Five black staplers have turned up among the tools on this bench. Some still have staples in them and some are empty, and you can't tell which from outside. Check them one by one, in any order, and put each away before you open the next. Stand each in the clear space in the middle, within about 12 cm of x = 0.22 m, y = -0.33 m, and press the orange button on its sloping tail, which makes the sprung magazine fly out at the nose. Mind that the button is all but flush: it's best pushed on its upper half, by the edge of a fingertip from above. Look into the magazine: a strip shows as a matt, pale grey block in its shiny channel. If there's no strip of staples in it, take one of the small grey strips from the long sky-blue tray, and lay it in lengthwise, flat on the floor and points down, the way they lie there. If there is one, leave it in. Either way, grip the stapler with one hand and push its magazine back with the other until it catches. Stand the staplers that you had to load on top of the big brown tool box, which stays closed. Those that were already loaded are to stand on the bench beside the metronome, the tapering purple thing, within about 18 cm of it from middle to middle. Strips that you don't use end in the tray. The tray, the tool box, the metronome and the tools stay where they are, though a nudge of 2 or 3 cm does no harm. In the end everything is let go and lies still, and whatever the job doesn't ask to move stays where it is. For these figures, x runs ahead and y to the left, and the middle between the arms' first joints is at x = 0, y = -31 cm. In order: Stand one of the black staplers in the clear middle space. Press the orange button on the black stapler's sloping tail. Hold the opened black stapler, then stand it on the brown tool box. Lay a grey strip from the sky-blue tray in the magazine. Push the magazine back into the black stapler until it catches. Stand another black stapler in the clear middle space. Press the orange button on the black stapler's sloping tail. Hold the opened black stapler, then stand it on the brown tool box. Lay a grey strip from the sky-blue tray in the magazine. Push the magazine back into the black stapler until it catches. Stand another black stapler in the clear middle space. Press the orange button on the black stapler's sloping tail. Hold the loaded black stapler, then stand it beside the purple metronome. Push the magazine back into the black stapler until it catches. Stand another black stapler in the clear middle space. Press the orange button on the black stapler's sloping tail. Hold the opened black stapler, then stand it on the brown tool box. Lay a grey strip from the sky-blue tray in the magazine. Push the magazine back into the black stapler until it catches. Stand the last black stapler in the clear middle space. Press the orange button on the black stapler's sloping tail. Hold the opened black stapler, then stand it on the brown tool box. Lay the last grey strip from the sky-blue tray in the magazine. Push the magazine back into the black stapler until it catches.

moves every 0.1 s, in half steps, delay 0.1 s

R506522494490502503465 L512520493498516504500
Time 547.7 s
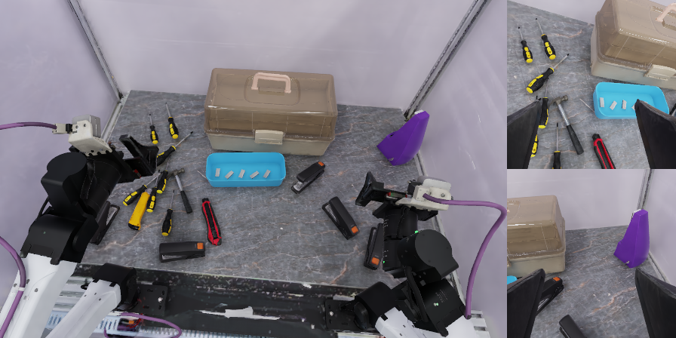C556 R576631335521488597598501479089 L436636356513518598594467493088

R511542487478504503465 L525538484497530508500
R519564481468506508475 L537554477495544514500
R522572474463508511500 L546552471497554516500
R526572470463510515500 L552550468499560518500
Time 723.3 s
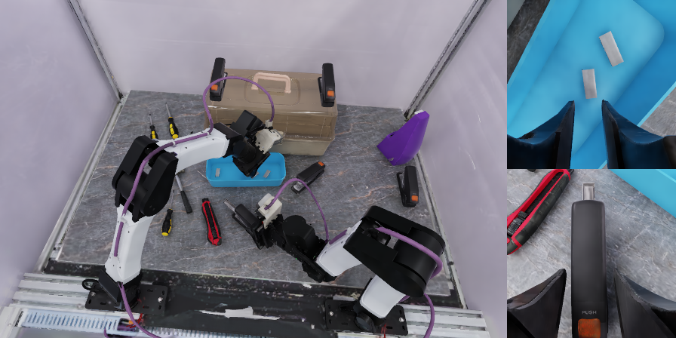C556 R502701339430533563567500574047 L504703385541586528558499419024

hold
L496504498
L498504498
L498504498
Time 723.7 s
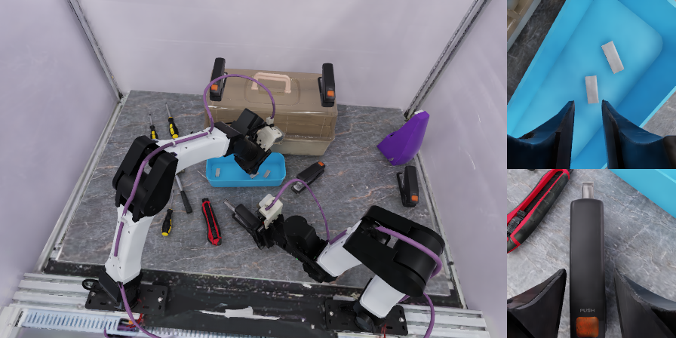C556 R502701339430533564567500574047 L505702386542586530559500419024

L498504498
hold
hold
hold
R500500500500500500460 L506510500502496498500
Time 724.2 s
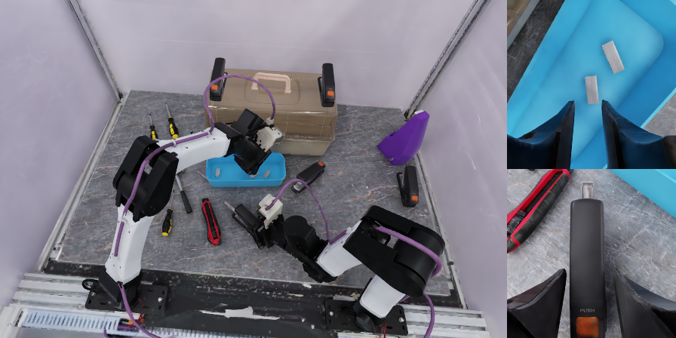C556 R502701339430533563567500574047 L505703386541586530559500419024

R500500498500500500460 L512518503504494494500
R500500498500500500465 L514520503504494494500
R500502500500502500472 L512530501504494496500
R500502500500502500472 L506536496
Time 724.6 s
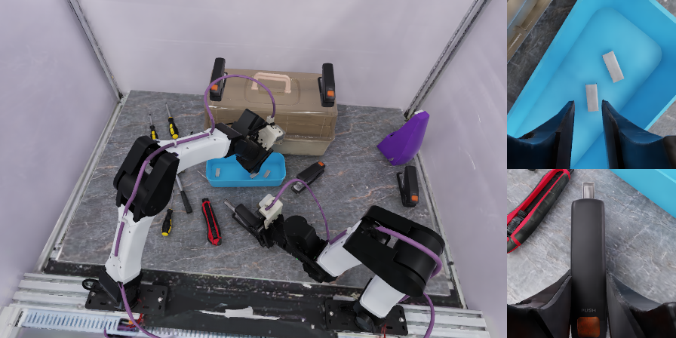C556 R502701339430533563567500574029 L507702388544584533561500420024

R500500500500500500472 L504538496500496500500
L502532494
L500530494
L500532494
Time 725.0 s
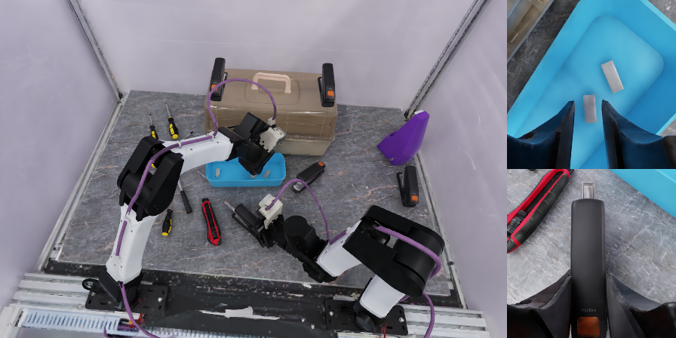C556 R502701339430533563567500574029 L509705388544583535562500421024

L500534494
L497532490
L495526490
L493518490
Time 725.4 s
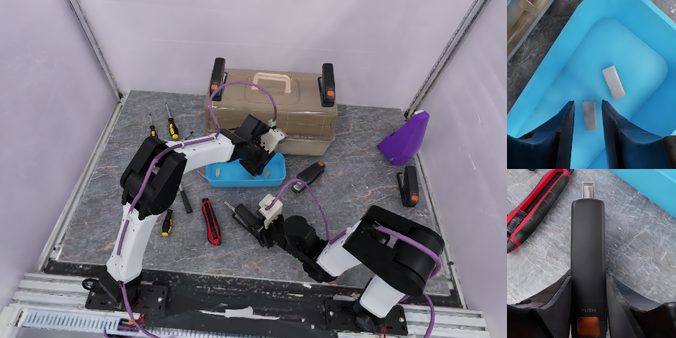C556 R502701339430533563567500574029 L509707389544583535562500421024

L493516490
L493516490
L493516488
L493514490
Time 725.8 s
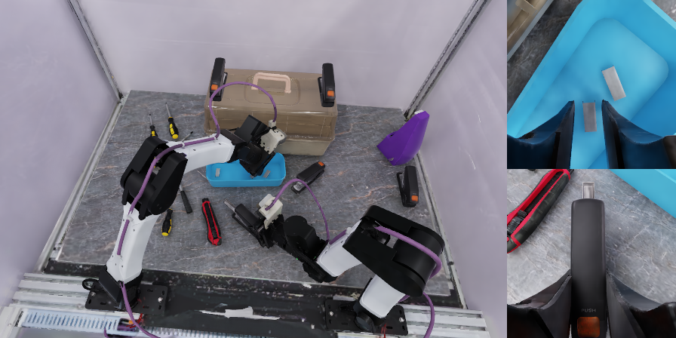C556 R502701339430533563567500574029 L509708389544583535562500421024

L497508492
hold
hold
hold
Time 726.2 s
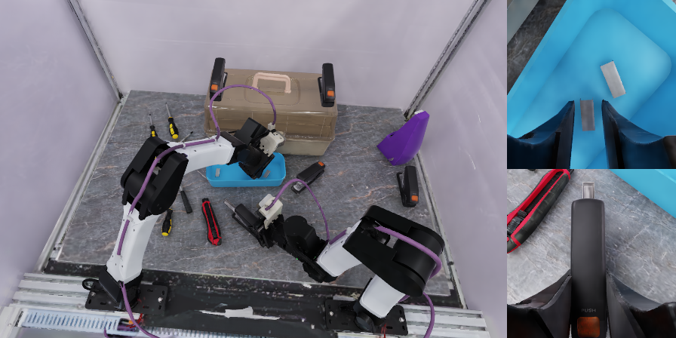C556 R502701339430533563567500574029 L508710388543583534562500422024

hold
hold
L498498500500500498476
L498498500500500498476
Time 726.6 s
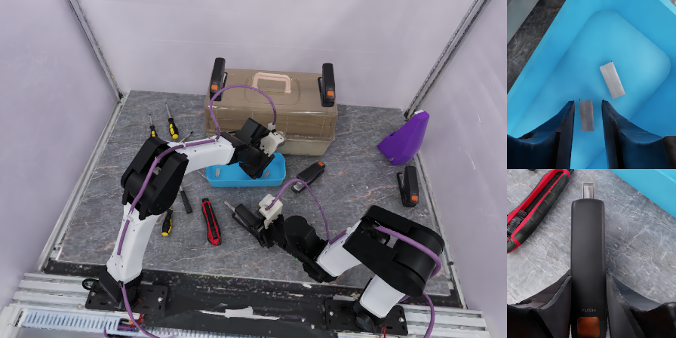C556 R502701339430533563567500574029 L509710388543583534562500422019

L498498500500500500485
L496498500500498500490
L496498500500498500490
L496498498500500500490
L492484495
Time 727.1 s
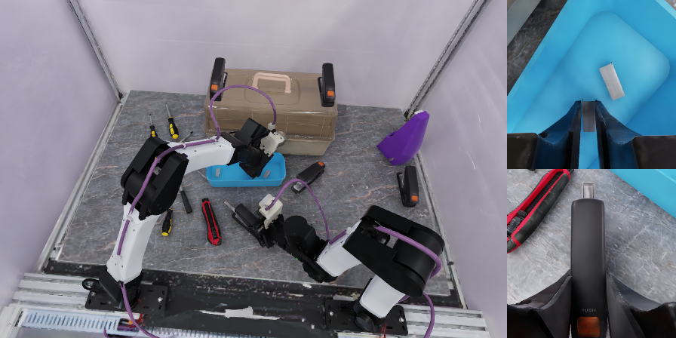C556 R502701339430533563567500574029 L509710388544583535562500422011

L487470493
L483458489
L483444489
L488444495
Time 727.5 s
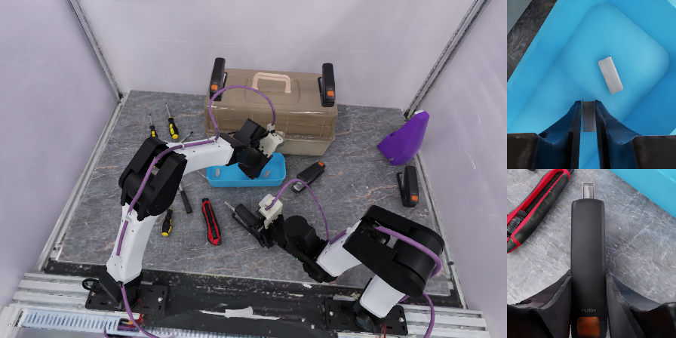C556 R502701339430533563567500574029 L508709386543584534562499422011

L492452501
L494466502
L494478502
L494478504
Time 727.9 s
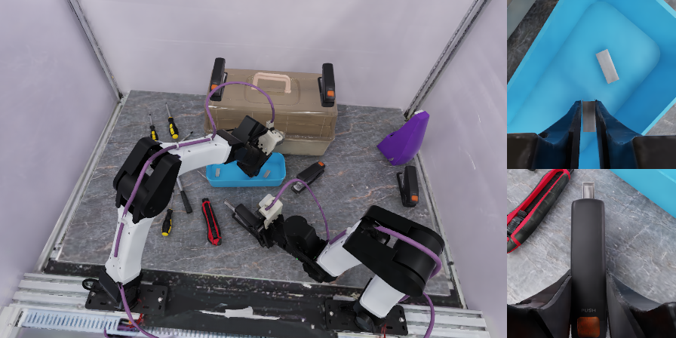C556 R502701339430533563567500574029 L507705385543583534562500422011

L496478504
L500478506
L502482506
L503488508
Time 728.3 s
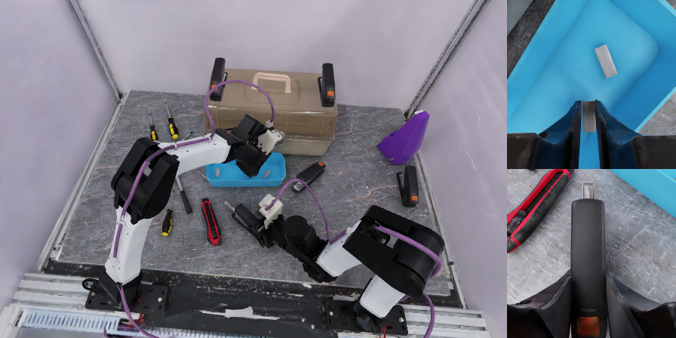C556 R502701339430533563567500574029 L506704385543584534562499422011

L502494506
L502496506
L502496506
L502496506
L502496506
L502498506
L502498506
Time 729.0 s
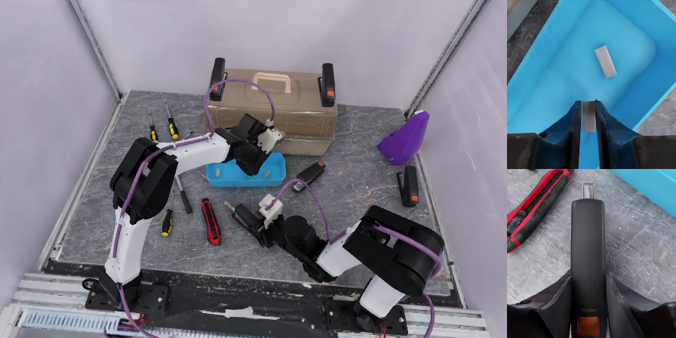C556 R502701339430533563567500574029 L507703385544583534562500422011

hold
hold
L498504500
L498506500
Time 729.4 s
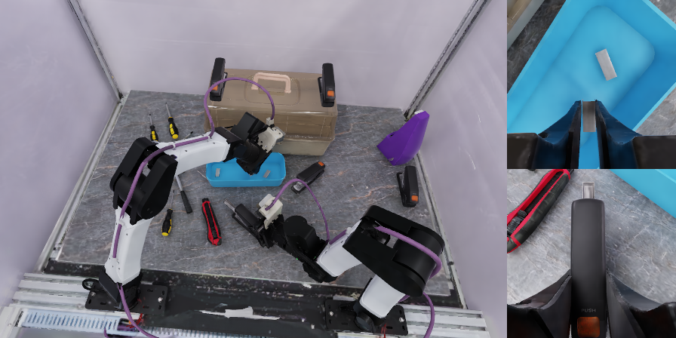C556 R502701339430533563567500574029 L507702386544583535562500422011

L498506500
L492482495
L485458489
L474434478498490502490
L468410472500480500490
L468418470500466500490
L468444466496454502490
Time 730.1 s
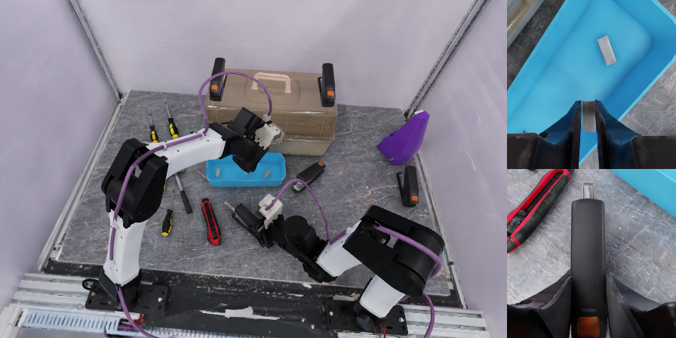C556 R502701339430533563567500574029 L504694384542583536565501424011

L467482460490446505490
L467512454486442507490
L470524448484442507490
L468524448486440507490
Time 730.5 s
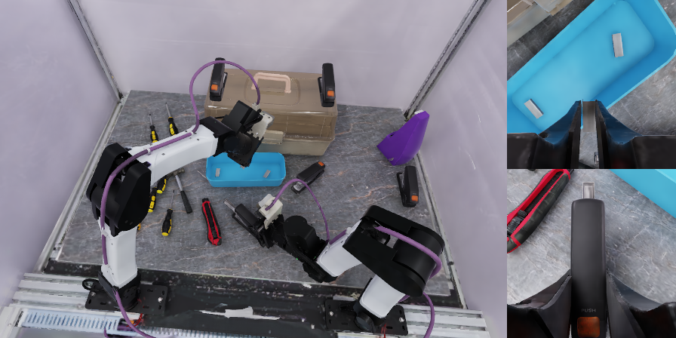C556 R502701339430533563567500574029 L499686382533583546581501441011

L469518452488438505490
L467516454490438505490
L465516452490438505490
L465518452490438505490
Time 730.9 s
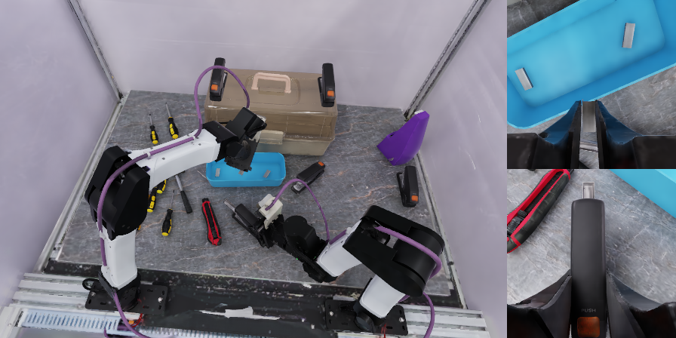C556 R502701339430533563567500574029 L496687378520585549593499464011

L463518450490438505490
L463518450490438507490
L461516451490438507490
L461514453490438507490
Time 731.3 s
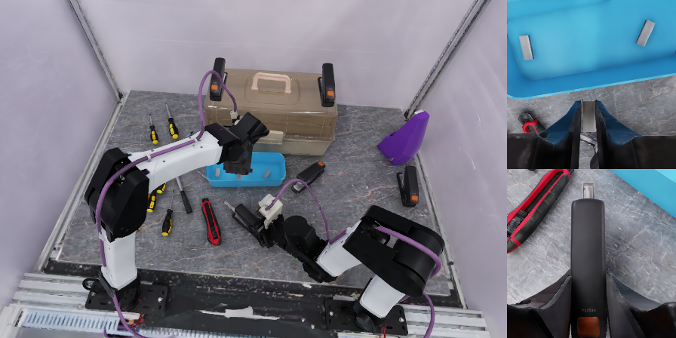C556 R502701339430533563567500574029 L493688374506587550600499490011

L463510454492438505490
L465508456494438504490
L467504458494438504490
L469502460496438504490
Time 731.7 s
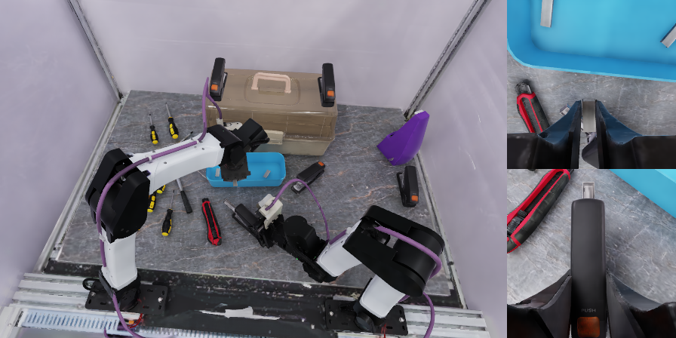C556 R502701339430533563567500574029 L488689369493589545598499518011

L469500462496438504490
L467506460496438504490
L467512458494438506490
L467516456494440506490
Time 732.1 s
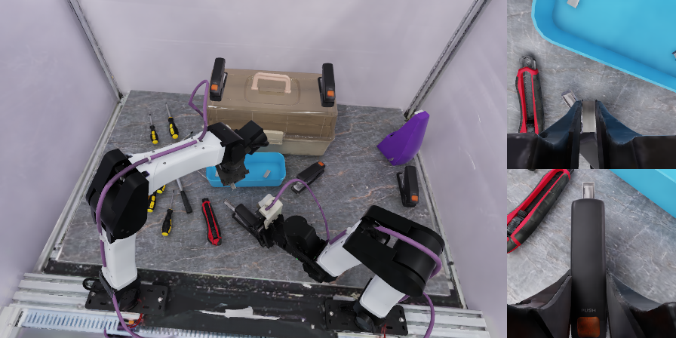C556 R502701339430533563567500574029 L485688365483590540590497544011

L471526456494442506490
L475538458495448508490
L479542459493456511490
L481548461493470513490
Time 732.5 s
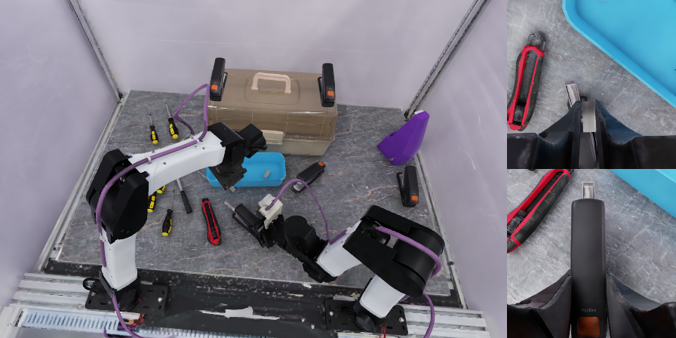C556 R502701339430533563567500574029 L484688362477591534575494566011

L483554463491482515490
L484554465491490515490
L484556467491494515490
L486558469491496515490
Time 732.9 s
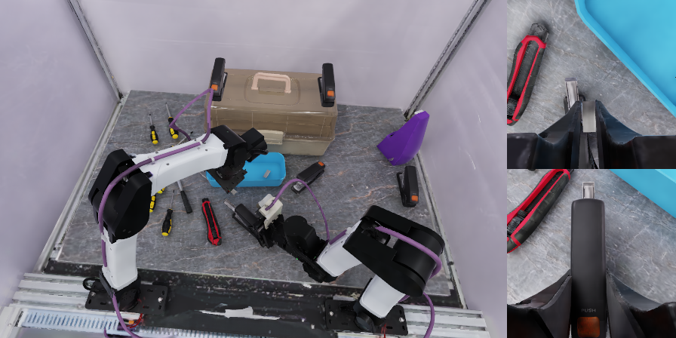C556 R502701339430533563567500574029 L484690361475591532569494572011

L488556471491496515490
L492554472491498515490
L490548473491498515490
L488542473493498515490
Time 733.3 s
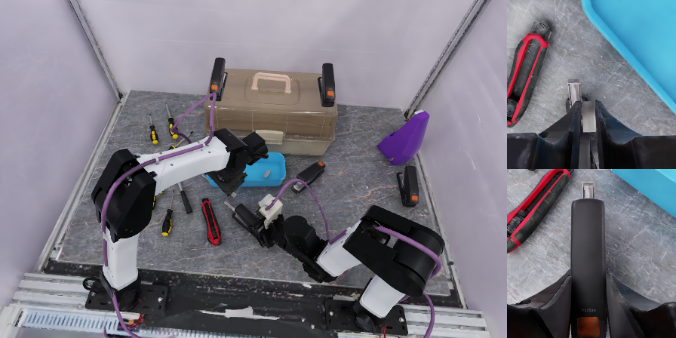C556 R502701339430533563567500574029 L484693360473591531568495573011

L486538473493498513490
L484536475493500513490
L484536475493500513490
L484534475493500513490
